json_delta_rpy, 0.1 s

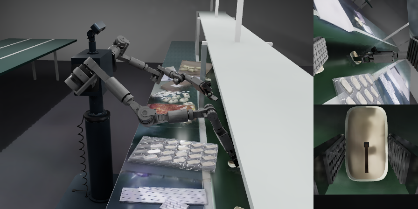R 753 -361 29, 45 11 -88, 24 -97 0, 43. L 662 18 247, 55 -83 -13, -46 -43 78, 79. Camera 504 -1776 834, -9 93 -34, 99 10 0

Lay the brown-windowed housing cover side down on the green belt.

{"right": {"position": {"x": 0.1, "y": 0.2, "z": -0.9}, "grip": 0.45}, "left": {"grip": 1.00}}
